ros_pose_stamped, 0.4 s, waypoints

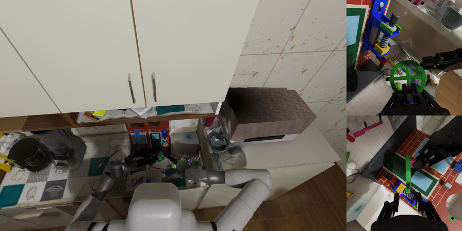R 447 -17 187, 68 53 -50, 11 60 79, 32. L 443 50 163, 44 -84 -31, -68 -54 50, 9. Camera -78 -32 1231, 63 -2 -77, -1 -100 2
right_pose: {position: {x: 0.4473, y: -0.0168, z: 0.1870}, orientation: {x: 0.208, y: 0.841, z: 0.394, w: 0.308}}
right_gripper: {position: 0.0316}
left_pose: {position: {x: 0.4435, y: 0.0498, z: 0.1629}, orientation: {x: 0.780, y: -0.218, z: 0.399, w: 0.429}}
left_gripper: {position: 0.0090}

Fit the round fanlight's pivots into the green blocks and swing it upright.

right_pose: {position: {x: 0.4703, y: 0.0006, z: 0.1716}, orientation: {x: 0.202, y: 0.840, z: 0.397, w: 0.310}}
right_gripper: {position: 0.0320}
left_pose: {position: {x: 0.4434, y: 0.0501, z: 0.1628}, orientation: {x: 0.780, y: -0.218, z: 0.400, w: 0.430}}
left_gripper: {position: 0.0000}
